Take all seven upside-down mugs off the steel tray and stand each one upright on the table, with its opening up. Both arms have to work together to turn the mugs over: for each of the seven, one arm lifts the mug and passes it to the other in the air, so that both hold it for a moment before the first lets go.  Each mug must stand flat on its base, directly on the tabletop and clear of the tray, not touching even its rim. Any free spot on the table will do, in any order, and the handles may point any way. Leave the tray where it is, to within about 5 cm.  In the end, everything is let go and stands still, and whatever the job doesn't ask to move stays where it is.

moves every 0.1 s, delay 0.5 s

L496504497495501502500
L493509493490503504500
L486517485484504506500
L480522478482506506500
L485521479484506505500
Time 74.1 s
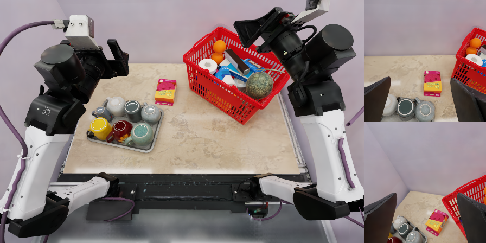C561 R547572363456480588580536548087 L451593358511510599599492489087

L487526476484507504500
L488526473484508504500
L486525472485508504500
L483526470485507504500
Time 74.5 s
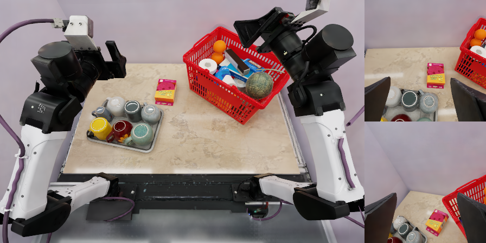C561 R547572363456480588580536548087 L447596357511520597599494490087

L486526469486509504500
L489524470487509504500
L490528473486510504500
L494531477485510504500
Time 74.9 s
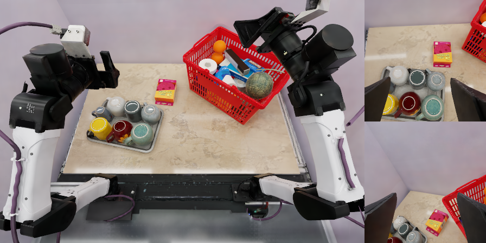C561 R547572363456480588580536548087 L440606352511538592599496490087

L495532480485510503500
L498528484487509503500
L501524488490508502500
L502521492492507501500
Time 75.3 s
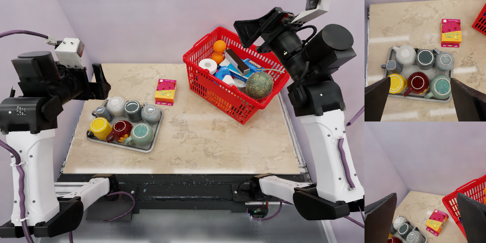C561 R547572363456480588580536548087 L433614345510552585599499489087

L502519495494506500500
L502515496495504500500
L502512496497504500500
L503510496497504499500
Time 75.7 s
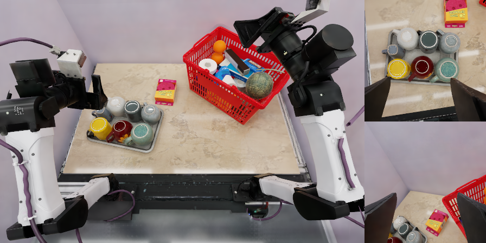C561 R547572363456480588580536548087 L429622340512562577599501484087

L502510496497504499500
L502508496498503499500
L503506496499503499500
L504504497499503499500
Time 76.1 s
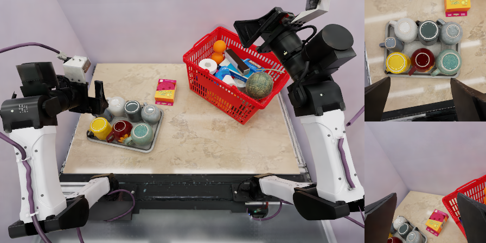C561 R547572363456480588580536548087 L429628339513568573598501481087

L504500497500503499500
L504499497
L504499497
L504499497
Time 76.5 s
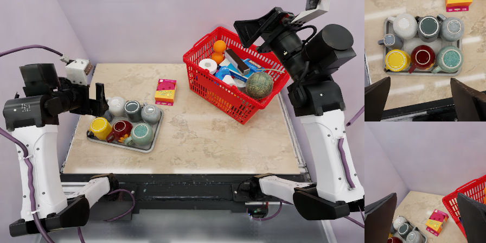C561 R547572363456480588580536548087 L428631338513570570598501480087

L504499497
L503499497
L502499498
hold
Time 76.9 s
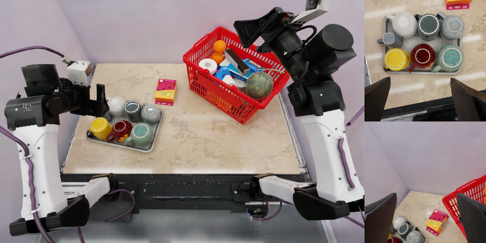C561 R547572363456480588580536548087 L428631338514571570598501480087

hold
hold
hold
L496504502498504502460
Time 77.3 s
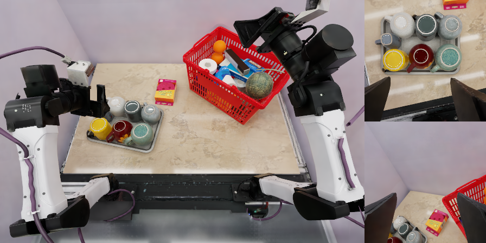C561 R547572363456480588580536548087 L429631338516570570597500478087

L493509503495509504460
L486520506492516506462
L481528508490521506488
L478532509490523505492
L478534508491525504500
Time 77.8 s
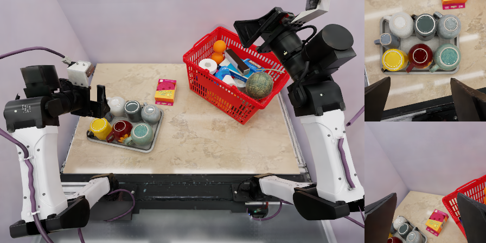C561 R547572363456480588580536548087 L429631337516570569597500477081

L486528506494522503500
L485530505494521502500
L484532504494521502500
L483532504493519501500
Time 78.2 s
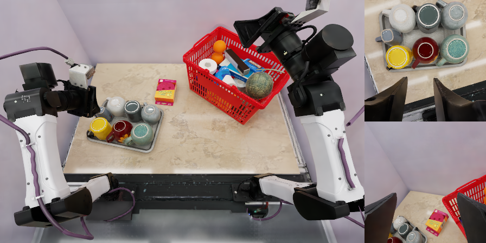C561 R547572363456480588580536548087 L423637339520577561595502467037

L481537504492519501500
L481537503493520500500
L481535501494519500500
L480537501494520500500
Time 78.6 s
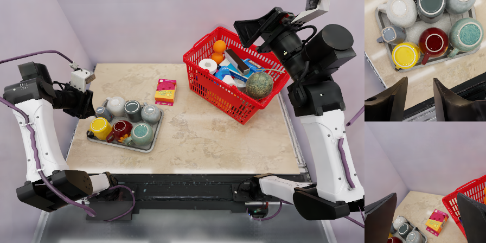C561 R547572363456480588580536548087 L416646341526581552587503451037

L480538500494521501500
L482537500494521500500
L483537498495521501500
L485534497496521501500
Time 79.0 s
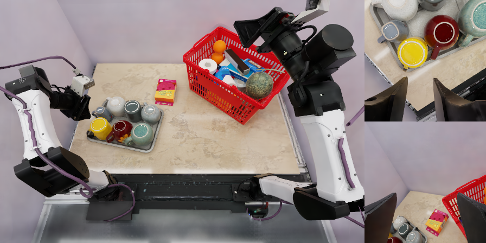C561 R547572363456480588580536548087 L408656343531585542578502438037

L487530496497519502500
L490525496497515501500
L493523495497512501500
L495522495497509501500
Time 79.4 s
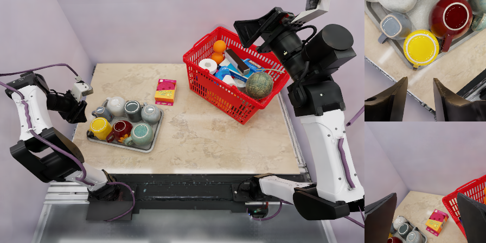C561 R547572363456480588580536548087 L400666345536588533566501425037

L496521494497507501500
L497520494496506501500
L497518494496505500500
L497518495496504500500
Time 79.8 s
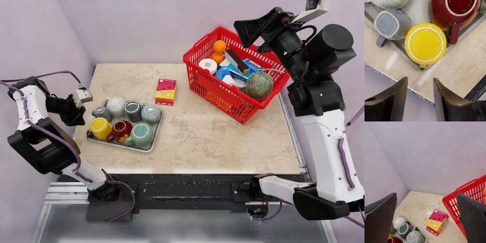C561 R547572363456480588580536548087 L396674346539588527554502416037

L497518494495504500500
L498518493495504500500
L499515493495503500500
L499512493495502499500
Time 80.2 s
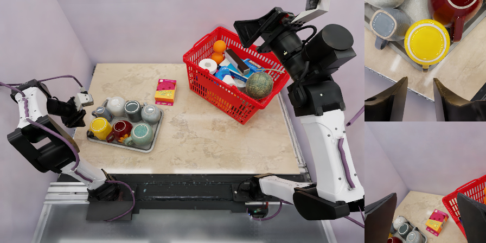C561 R547572363456480588580536548087 L395677346540588526548504412037

L500509493495501499500
L500508493495500499500
L501507493495500499500
L501507493495500499500
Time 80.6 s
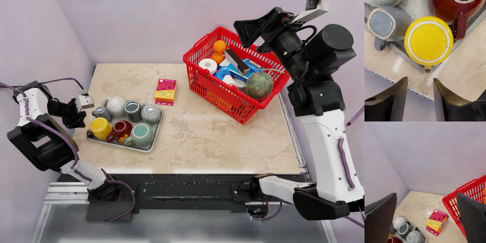C561 R547572363456480588580536548087 L394680346540588525545505411037

L501507493495500499500
L502506493496500499500
L502503494497500499500
L502501496
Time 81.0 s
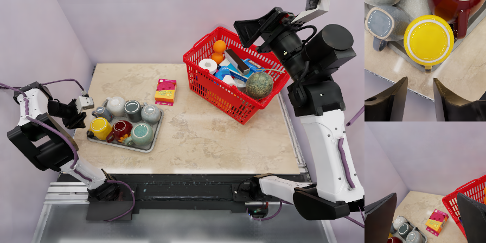C561 R547572363456480588580536548087 L394681346540588525544505410037

L502499498
L501499499
hold
hold
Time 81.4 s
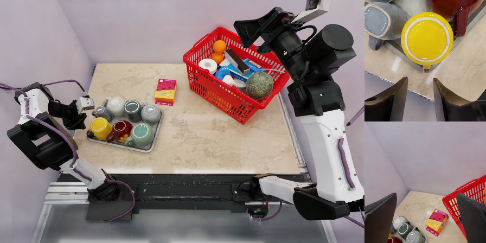C561 R547572363456480588580536548087 L393683345540589522544503410037

hold
hold
hold
L500505500500500500515
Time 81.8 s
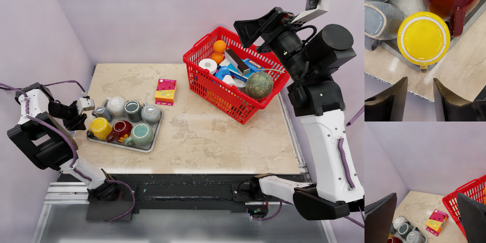C561 R547572363456480588580536548087 L394683345541589521544501410037

L501510500500500500515
L501518499500500500511
L501524500
L499525503
L496522505502500503500
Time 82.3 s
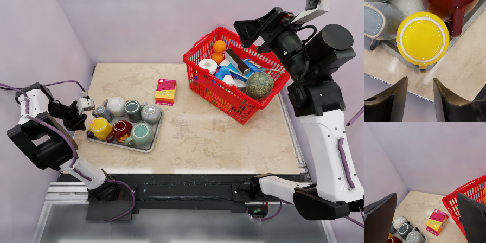C561 R547572363456480588580536548087 L394683344541589520544501410039

L495519507503500503500
L495513507503500503500
L496511507503500502500
L496510506502500502500
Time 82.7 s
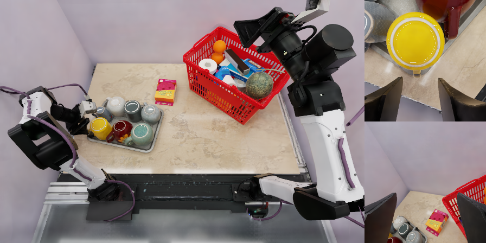C561 R547572363456480588580536548087 L395688342543589518544497410051

L497512505
L498513504
L498513504
L497510505
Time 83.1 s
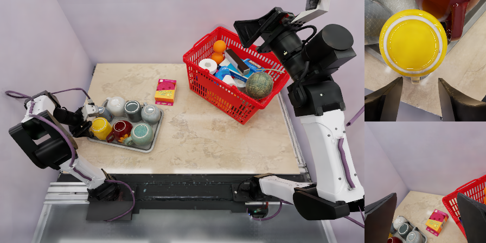C561 R547572363456480588580536548087 L395693342542589519544498410051

L497507505
L498505504
L498503503
L499503503
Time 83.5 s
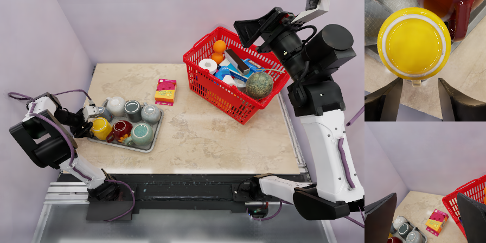C561 R547572363456480588580536548087 L395696343542589519544498410051

L499502503
L499501503
hold
hold
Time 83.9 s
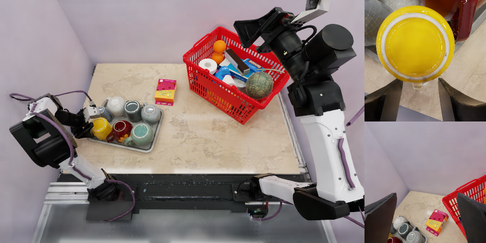C561 R547572363456480588580536548087 L395697343542589519544499410051

hold
hold
R500500500500500500460 L500500499500500500460
R500500500500500500460 L500500499500500500460
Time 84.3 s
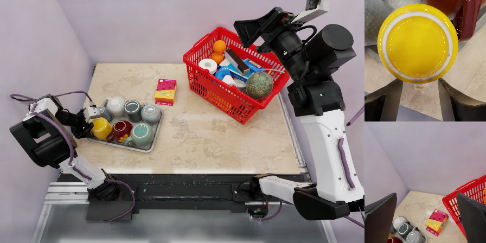C561 R547572363456480588580536548087 L394698344541589520544501410051

R500500500500500500460 L500500499500500500461
R500500500500500500482 L501500500500500500487
R500500500500500500486 L501500500500500500487
L501500500500500500487
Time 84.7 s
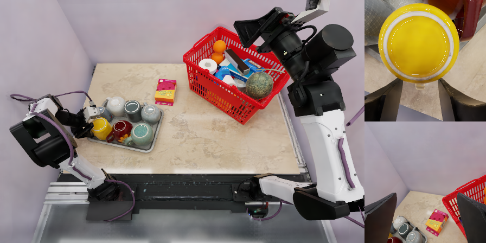C561 R547572363456480588580536548081 L394698344540589520544501410045

hold
hold
hold
hold
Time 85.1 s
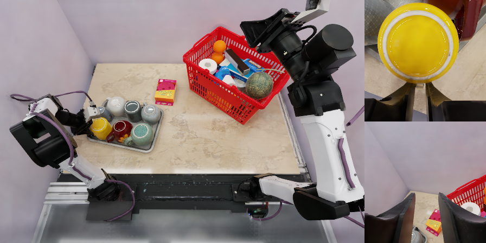C561 R547572363456480588580536548033 L394698344540589520544501410014

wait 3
R497508498500494501500 L500491499
R494516496501489502500 L500482499
R489527492501484503500 L502467499501496500490
R484529486503481504500 L504453498502493500490
R482520482505482504500 L505446499503491500490
R483511481507484504500 L510437500506488500490
R485505481508487503500 L516436498507484499490
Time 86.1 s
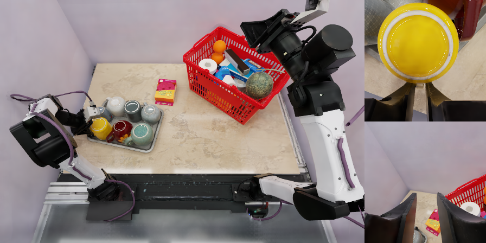C561 R547574363455481587580536549031 L394698344540589520544501410014

R488505483508489503500 L520439496507483498490
R490508486507490502500 L526441495507482495490
R490508488506491502500 L532443495507482493490
R491508489505492502500 L536445496507483491490
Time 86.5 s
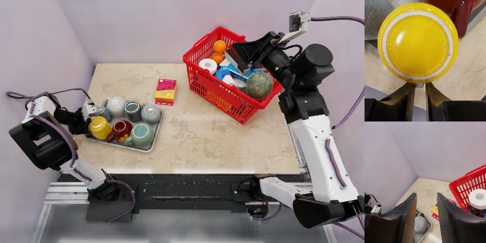C561 R544588362444484581571540557031 L394692342539590520549499413014

R491508489505493502500 L541447496507483489490
R491509488505493502500 L545448495508484486490
R491509487505493502500 L546450495508484485490
R491510487504493501500 L549452495507485483490
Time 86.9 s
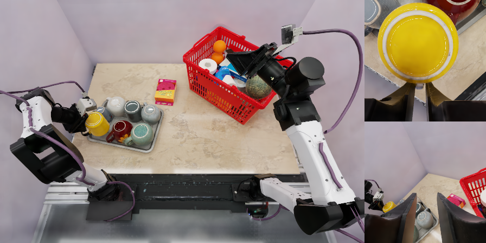C561 R540594358435481574564539566031 L397679338533590528563501422014

R490510487504492501500 L550454495506486482490
R490509487504492501500 L549457497506487482490
R489512487504492501500 L550457497505487480490
R488514486504492501500 L552457498505488479490
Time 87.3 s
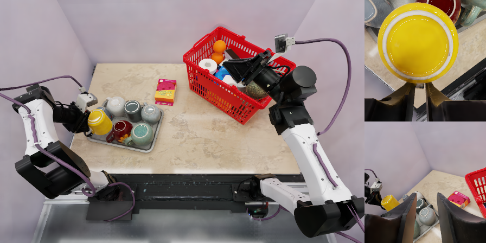C561 R538600357431480570560539570031 L406669334532589533576497435014

R488511487504493501500 L547459499505490480490
R488512486504492501500 L549459500505490479490
R488512486504492501500 L551459500504490477490
R490510487504493501500 L544462502505492480490
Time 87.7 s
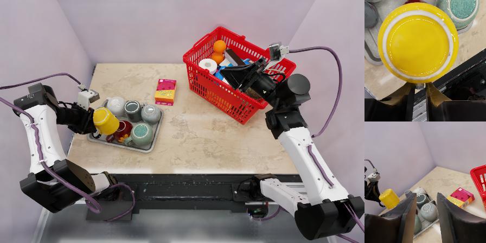C561 R537606355428480566556538573031 L418662329537586536584486447014

R489513486504492501500 L547462502504492477490
R488514485504491501500 L549463502502492475490
R487520484504490501500 L554463502500492471490
R485522484504489500500 L556463503500492469490
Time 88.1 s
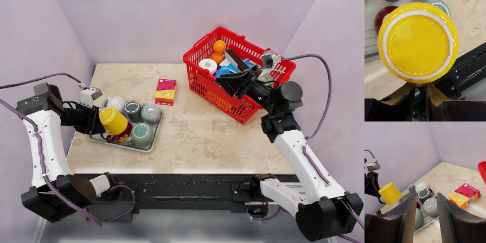C561 R534613352424480561552538577031 L429657326544582537587472460014

R485523484504489500500 L554464505498492468490
R484524485504488500500 L552465506498493469490
R485524485503488500500 L550464508497494468490
R484523485504487500500 L549464509497495468490
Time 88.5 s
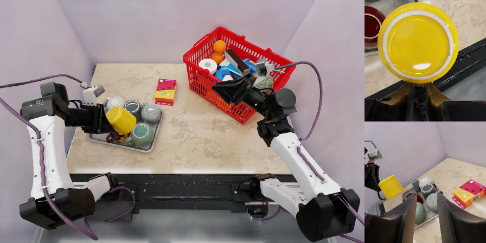C561 R531619349420480556547537580031 L440652324552577538585456471014

R484521484504487499500 L546463509497495468490
R484520484505486499500 L545462509497497469490
R485518485504486499500 L543461508496498469490
R485517486504486499500 L541459508496499469490
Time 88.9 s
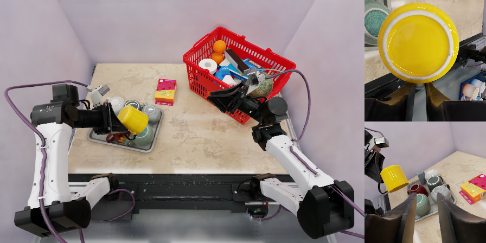C561 R528629346414481548539536585031 L453648323564568536575436487014

R484514488504487499500 L538460507496500470490
R484510489504489500500 L536459506496500471490
R488505491503493500500 L534458504496501472490
R493501494502496500500 L533457503495502472490
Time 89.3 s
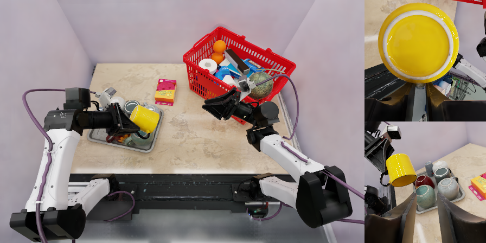C561 R524637343409482537530534589031 L464647323574558534559420507014

R497498495 L530457502496503473490
R498498497 L527458501497504475490
R498498497 L522458499501505478490
R498498497 L519458497505506482490
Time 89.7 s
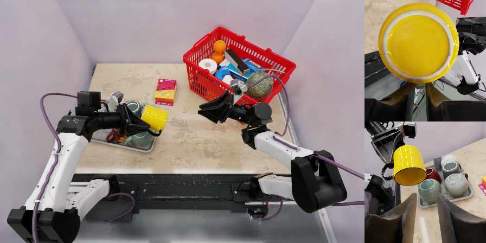C561 R519642340405483526520532593031 L474647324583547531540412526014

R498498498 L517459496508506485490
R499498498 L516461495510506487490
R500498499 L515464494510506489490
L514466494511506489490
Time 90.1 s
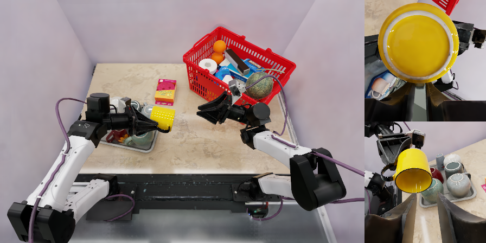C561 R518642340405483525518532593031 L481646326589537528522414545014

L512467495512505491490
L509469497513505492490
L506469498514504493490
L504470499515504494490
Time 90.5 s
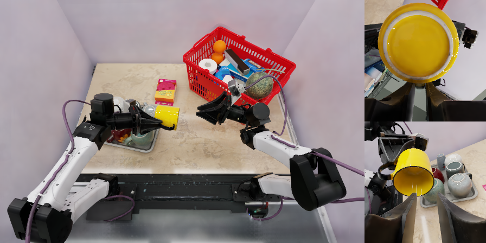C561 R518642339404483524517532593030 L485644326591531526514416552014

L504472498515504494490
L504472498516504494490
L504473498515504495490
L503476497513504495490
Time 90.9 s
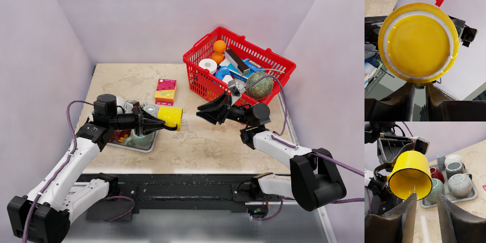C561 R518642339404482524517531593030 L487643325593529524512418555014

L502479497511503496490
L501482498509502497490
L501487500506501498490
L501492501504500499490
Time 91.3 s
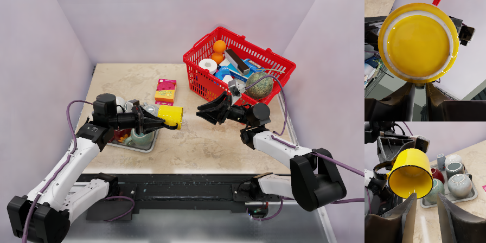C561 R518642339404482524517531593030 L488641325593527524510416553014

L500498502
L500502502
L499503502
L499503501
